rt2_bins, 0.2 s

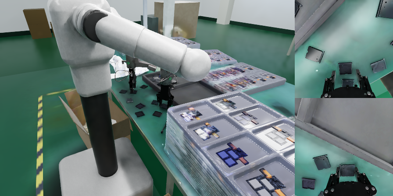R 322 -122 18, 0 1 -100, 51 -86 -1, 39. L 242 115 30, 1 -1 -100, -60 -80 0, 55. Camera -110 -780 545, 38 76 -52, 89 -45 -1

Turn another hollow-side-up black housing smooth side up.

0 128 128 128 128 127 128 150 128 128 128 128 128 129 56
